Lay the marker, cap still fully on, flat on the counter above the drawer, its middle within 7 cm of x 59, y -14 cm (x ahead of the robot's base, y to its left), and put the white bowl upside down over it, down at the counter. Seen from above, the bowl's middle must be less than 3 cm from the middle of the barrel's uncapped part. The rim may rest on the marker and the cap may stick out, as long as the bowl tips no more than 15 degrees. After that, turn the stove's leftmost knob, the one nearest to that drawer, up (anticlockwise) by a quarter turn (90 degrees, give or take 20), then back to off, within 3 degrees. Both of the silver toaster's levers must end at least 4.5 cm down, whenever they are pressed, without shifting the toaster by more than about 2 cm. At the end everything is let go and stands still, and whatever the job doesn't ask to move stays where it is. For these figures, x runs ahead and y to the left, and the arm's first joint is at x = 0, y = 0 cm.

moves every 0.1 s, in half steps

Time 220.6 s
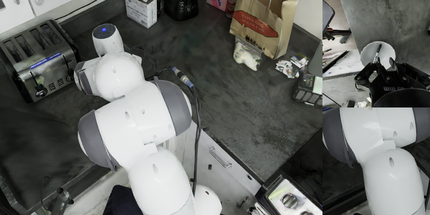C556 R466752440506599510451494587040e488632330

R531470492485536515500
R508470493490522513500
R498468496492518512500
R494468496492516512500
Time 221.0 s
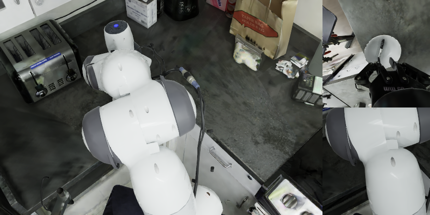C556 R473752439506600506463497593040e490631331

R494468496490516513500
R495468498492514512500
R494468500492512512500
R487468501494508511500
